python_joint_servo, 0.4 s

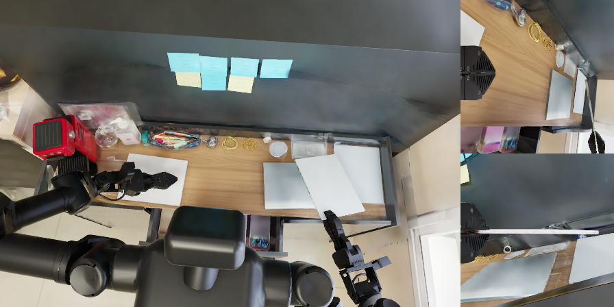R joints 81 -29 -40 -116 -139 37 29, 217 -385 136, 92 36 -16, -25 21 -95, 4. L joints 62 94 16 -116 47 -18 -23, 308 166 90, 27 -82 -50, -95 -31 0, 0. Camera 19 -48 1214, 34 1 -94, 8 -100 2
right.servo_j([1.418, -0.498, -0.694, -2.030, -2.428, 0.653, 0.500])
right.gripper.move(0.004)
left.servo_j([1.083, 1.632, 0.273, -2.033, 0.826, -0.313, -0.400])
left.gripper.move(0.000)

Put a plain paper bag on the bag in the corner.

right.servo_j([1.376, -0.443, -0.697, -2.038, -2.312, 0.564, 0.524])
right.gripper.move(0.000)
